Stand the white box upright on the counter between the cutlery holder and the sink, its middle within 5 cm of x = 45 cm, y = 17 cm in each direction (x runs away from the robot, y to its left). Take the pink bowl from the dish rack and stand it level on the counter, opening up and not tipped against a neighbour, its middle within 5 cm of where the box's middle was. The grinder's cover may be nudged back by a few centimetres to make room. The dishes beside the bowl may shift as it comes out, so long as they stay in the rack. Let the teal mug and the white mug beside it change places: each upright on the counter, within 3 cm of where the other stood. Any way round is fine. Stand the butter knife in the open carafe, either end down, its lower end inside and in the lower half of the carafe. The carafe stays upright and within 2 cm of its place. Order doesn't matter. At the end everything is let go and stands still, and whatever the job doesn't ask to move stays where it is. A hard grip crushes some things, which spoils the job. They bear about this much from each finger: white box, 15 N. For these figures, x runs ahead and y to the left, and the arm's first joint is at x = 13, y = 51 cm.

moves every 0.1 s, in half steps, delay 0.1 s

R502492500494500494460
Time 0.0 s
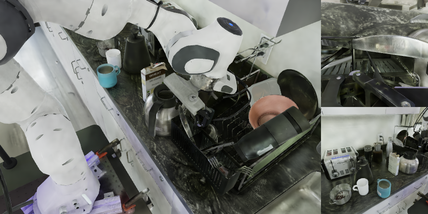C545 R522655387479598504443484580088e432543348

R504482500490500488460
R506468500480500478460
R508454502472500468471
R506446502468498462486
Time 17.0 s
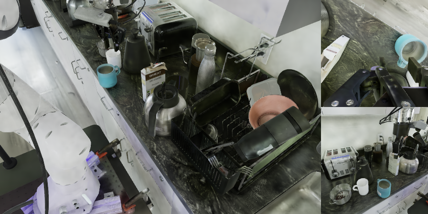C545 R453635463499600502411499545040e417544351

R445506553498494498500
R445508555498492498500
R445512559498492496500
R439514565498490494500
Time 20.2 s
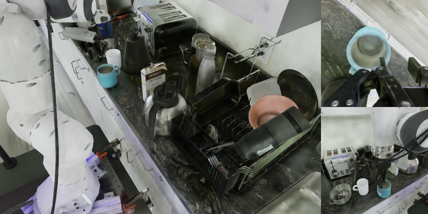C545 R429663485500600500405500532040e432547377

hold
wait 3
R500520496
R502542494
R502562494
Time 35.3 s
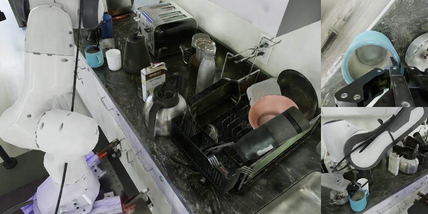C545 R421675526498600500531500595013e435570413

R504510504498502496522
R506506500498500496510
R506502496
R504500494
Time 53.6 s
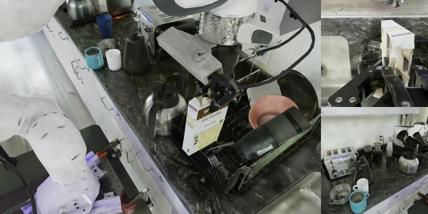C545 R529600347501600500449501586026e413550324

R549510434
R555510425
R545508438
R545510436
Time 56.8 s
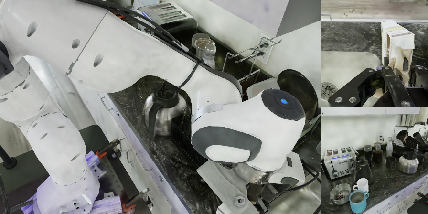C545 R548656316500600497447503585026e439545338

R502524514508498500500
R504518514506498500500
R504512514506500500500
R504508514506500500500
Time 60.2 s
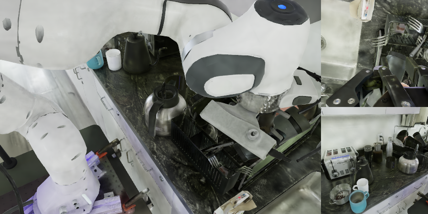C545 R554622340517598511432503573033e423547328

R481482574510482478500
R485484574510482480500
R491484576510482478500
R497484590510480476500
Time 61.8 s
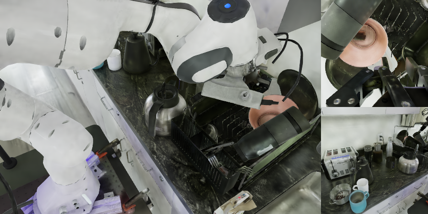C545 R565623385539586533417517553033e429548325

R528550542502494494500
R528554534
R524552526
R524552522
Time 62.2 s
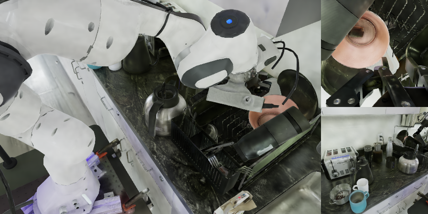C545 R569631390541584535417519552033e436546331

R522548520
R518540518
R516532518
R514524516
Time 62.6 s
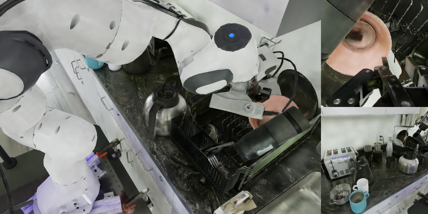C545 R572638393541584535416519552033e442546336

R512518514
R512514512
R510514512
R510514512
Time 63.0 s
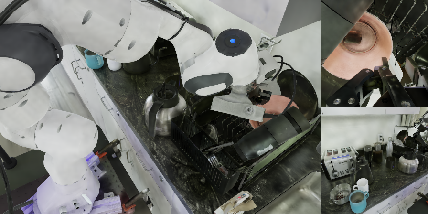C545 R574642394541584535416519552033e445545339

R510514512
R508508510
R504504508
R502500508
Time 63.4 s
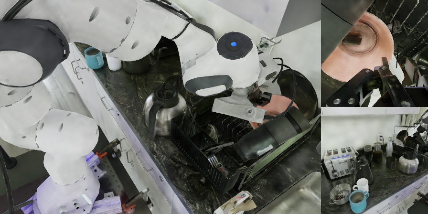C545 R575644394541584535416519551033e446545341

R500498508
R500498508
R500498508
R500500506
R500500504
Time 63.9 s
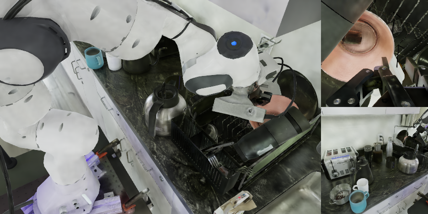C545 R575644395541584535416519551033e446545342

hold
hold
hold
R510518506
R518534514
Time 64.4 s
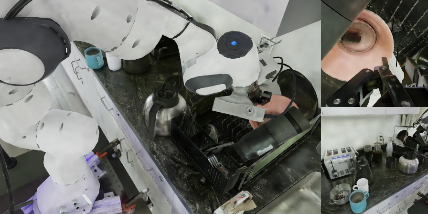C545 R575644395541584536416519551033e447545343

R522548514496502502500
R524540514494502500500
R528538514490502498500
R528534514486500500500e502520672
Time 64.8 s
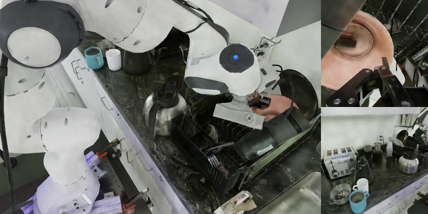C545 R577649398541582540416517552033e450546353

R524548508486500504500
R520558502490502506500
R518556498494502506500
R512540496498500506493
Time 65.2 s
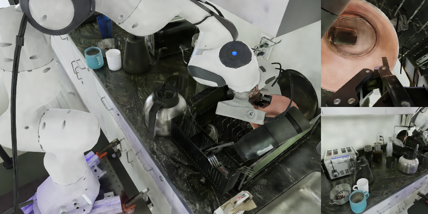C545 R581654402543583535417521552033e450548374

R508522494502498506493
R504510494504498506493
R500504496506498504500
R496504498506500504500
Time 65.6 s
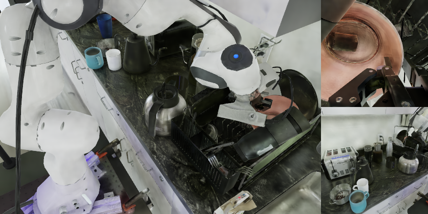C545 R583657401543584533417522551026e452551380

R496506498504500504500
R496504498504500504500
hold
hold
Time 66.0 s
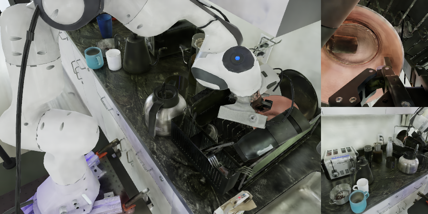C545 R583658401542584534417521552026e453551379

R496498502
R496496504502498500494
R496496504502498500494
R496494504502498500487
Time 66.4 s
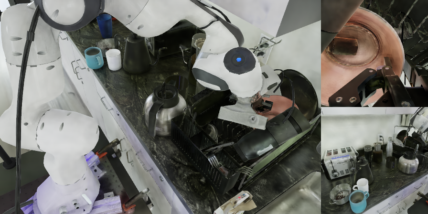C545 R583658401541584534417520552023e453551379

R496494504502498500492
R496494504502498500479
R496492504502498500480
R494478504502492504480
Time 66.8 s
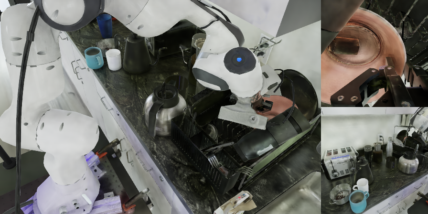C545 R583658401541584534417520552020e453551379

R490464502502486506490
R488450502504482510490
R490436502506480510490
R486426502510480510490
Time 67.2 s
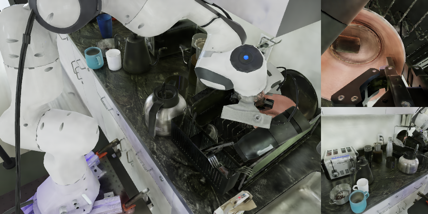C545 R581655400536585538413516546018e453549375

R482420502512478510490
R474416504516478510483
R468412502520476512485
R464422502520480512488
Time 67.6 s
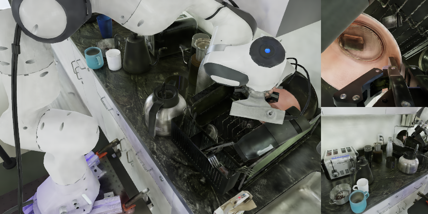C545 R579644399526585546407510535010e451547365

R464434500520482512491
R472460500512488508493
R482480502506494506494
R492494502500498502494
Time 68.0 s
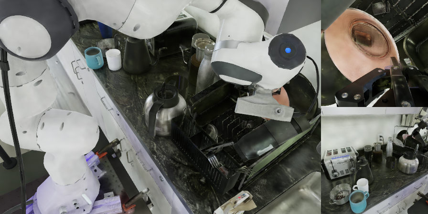C545 R575635399518580557404502527006e450545354

R496502504
R498504502
R498504502
hold
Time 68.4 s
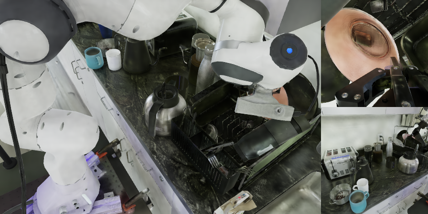C545 R574634399517580557403502525006e450545353

hold
hold
hold
hold
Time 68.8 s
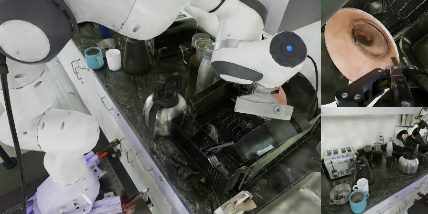C545 R574634399516581556403502526006e450545353

hold
hold
hold
hold
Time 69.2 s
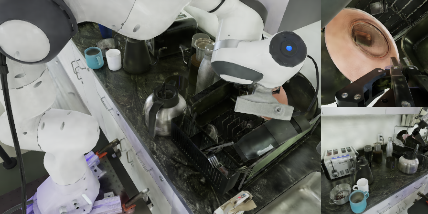C545 R574634399517581556404502527006e450545352

hold
R488478494502498502494
R478458486504496502494
R462424478508494500494
R448394472514492498494
R434398459510496496494
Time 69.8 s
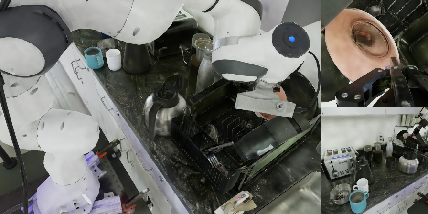C545 R572630396516583554403502525006e447546344

R418412453504498496494
R406436451498502496494
R400462453490504496494
R396482453484506498494
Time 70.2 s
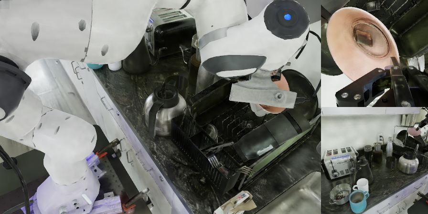C545 R565615389520581555404506526006e436548325

R396494453480508498494
R416506463484506502494
R414508461482506502494
R412510455480508502494
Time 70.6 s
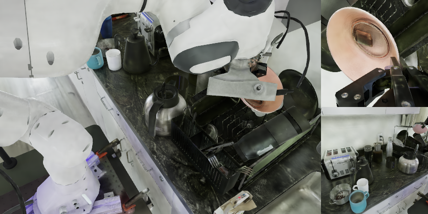C545 R553608383527583548405513529006e421551317

R404508449476510502494
R418512459480508504494
R410516475478510502494
R402520489476512502494
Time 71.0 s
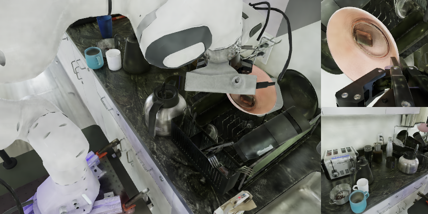C545 R544604377532586540407520532006e408555315

R392524499472514502494
R412528497478510504494
R420536513478510504494
R428542529480510504494
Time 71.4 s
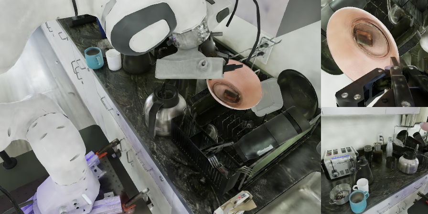C545 R532602378538587530410528534006e397560315

R426546547476512506494
R440548539480510506494
R440548539478510506494
R442548537478512506494
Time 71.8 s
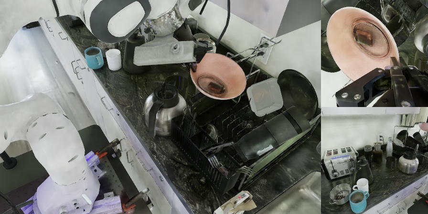C545 R523602387543588523413533536006e390563317

R436546545476514506494
R448546532478512506494
R448546534478512506494
R448546534478512506494
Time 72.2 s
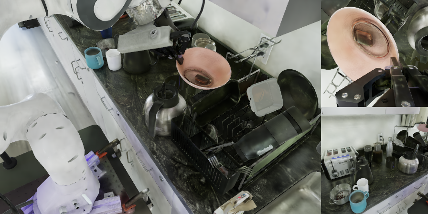C545 R515603396546587515415538537006e387563319

R442546541476512506494
R452544532480512508494
R452544538480510508494
R454544544482510510494
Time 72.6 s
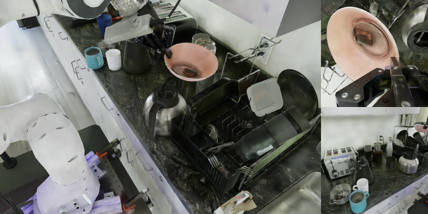C545 R507604404550586508418544537006e385564321

R447544556482510510494
R458542548484508514494
R455542558486506516494
R455544568488506518494
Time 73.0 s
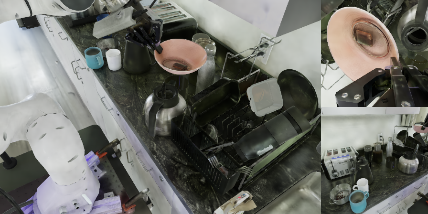C545 R500604411554584502422550538006e383564324

R451548582490506520494
R459550572490504522494
R459552578490504524494
R459554582490504526494
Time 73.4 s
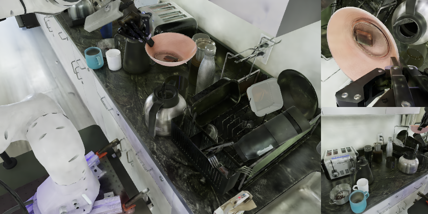C545 R494604420557582500424552538006e384563326

R453554592492504526494
R461554576492504526494
R459554578490504526494
R459554580490504526494
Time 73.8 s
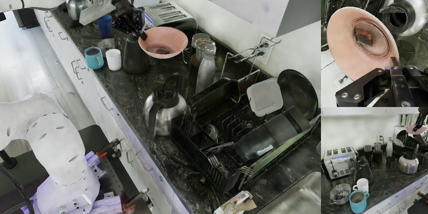C545 R488604431557582500424552538006e386559330

R451554590490504526494
R459554576490504526494
R459556578490504526494
R461558580490504526494
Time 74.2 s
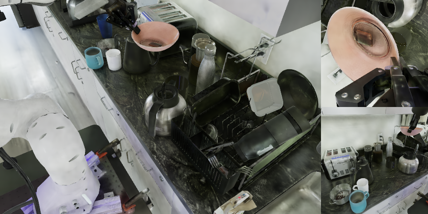C545 R482605441557582500424552538006e390556335

R457558588490504526494
R467556572490504526494
R471568570488506524494
R475578568488506524494
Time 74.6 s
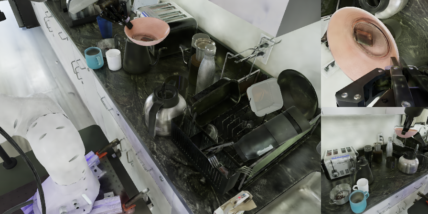C545 R475606452556583502423551537006e393552340

R473588574488506522494
R483580558488506522494
R494594548488506520494
R502608538490506518494
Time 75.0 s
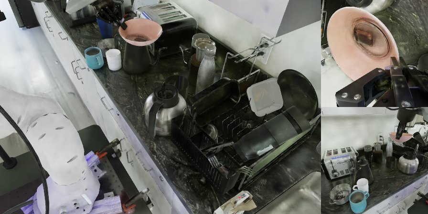C545 R469612461554584501422550538006e397550346

R504626534490504518494
R506616526490504518494
R508624514490504518494
R512628506490504516494
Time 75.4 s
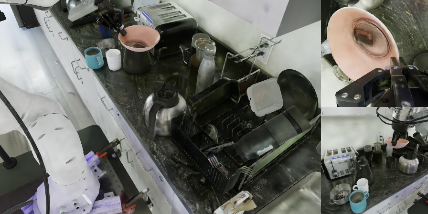C545 R467622466553585500421549538006e401548351

R514638500490504516494
R512624496490504516494
R510628496490504516494
R510630496492504516494
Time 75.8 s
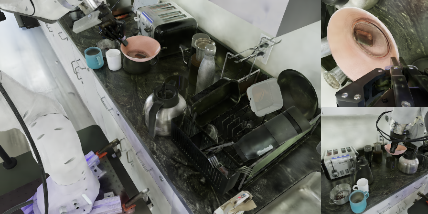C545 R468634467553585500421549537006e404547354

R508638496492504516494
R506624494492506518494
R504626494490506518494
R504630494490506518494
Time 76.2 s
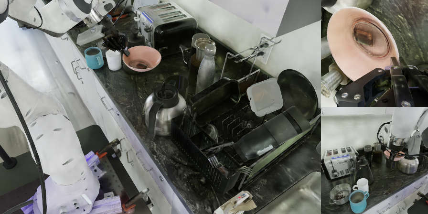C545 R469645467554584500422550537006e409546358

R502640496492506518494
R498624494492506520494
R496628494492506522494
R496628494492506520494
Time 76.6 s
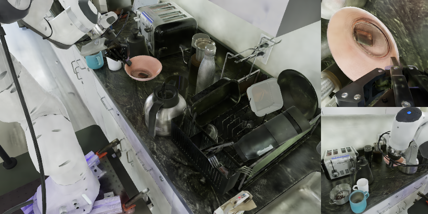C545 R469658467554584500422551537006e416545364

R496626494494506520494
R490626492494506522494
R488616492494506522494
R490596490492506522494
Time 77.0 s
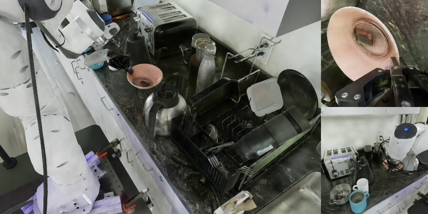C545 R470669467555584500422551537006e428545371

R498582490492506520494
R504570492492506518494
R506560494494506516494
R506552492494508516494e578518527
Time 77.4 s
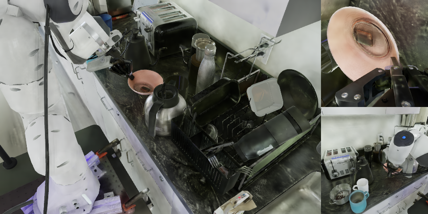C545 R471676467553585500421550536006e436546374

R506548492494508516494e572518523
R508544490492508516494
R510540490492506516494
R512540490492506516494
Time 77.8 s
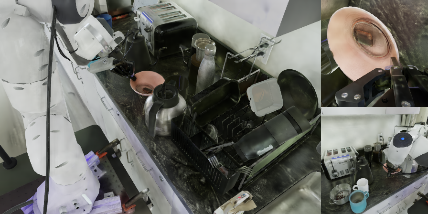C545 R473677467553585500421549537006e439547375

R512540490492506516494
R508540490492506516494
R504540490492506516494
R500540488492506516494
